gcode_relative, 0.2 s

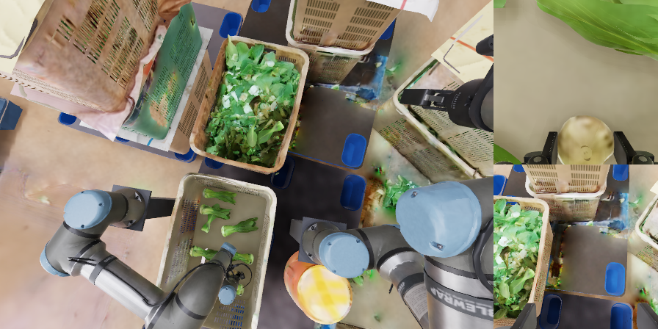R 369 -446 1077, 48 1 -88, -1 -100 -2, 88. L -328 -51 153, 0 0 -100, 50 -87 0, 52. Camera 99 -133 1533, 17 8 -98, 16 -99 -6

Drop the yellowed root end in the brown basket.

T1 G91 G1 X0.0 Y0.0 Z0.0 A0.0 B0.0 C0.0 S87.6
T2 G91 G1 X-0.3 Y-0.1 Z4.9 A-0.1 B0.0 C0.0 S44.7
